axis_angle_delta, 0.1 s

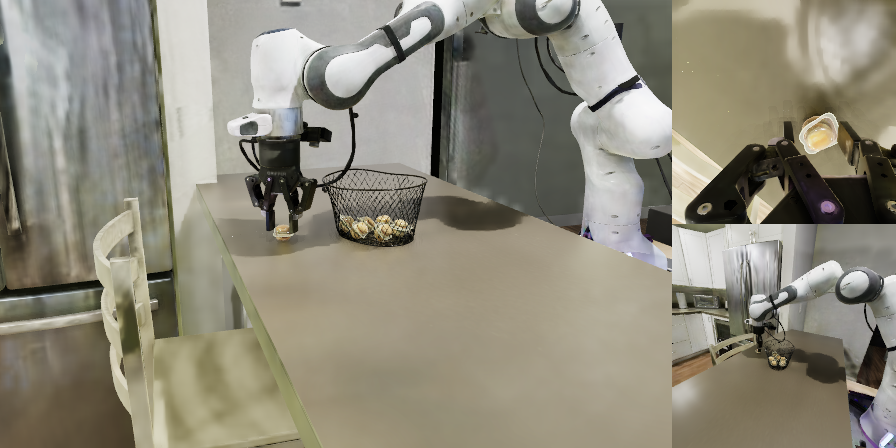R 694 -57 28, 0 0 -100, -73 68 0, 45. Camera 924 1014 334, -29 -92 -27, -95 30 -1

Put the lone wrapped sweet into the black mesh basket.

position: 0.0 0.0 -0.1; rotation: 0.73 0.64 -0.24 0.2; gripper: 4.2
